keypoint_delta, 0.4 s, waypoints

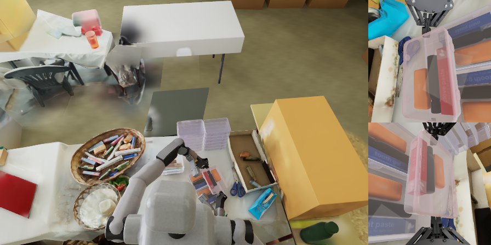R 211 1351 399, 21 49 85, 64 -72 26, 0. L 138 1348 561, 64 75 -16, -75 58 -31, 0. Camera 1419, -1 83 56, 100 1 0

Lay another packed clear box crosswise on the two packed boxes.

R501501494498498502498498502 L503499503502497494502496494
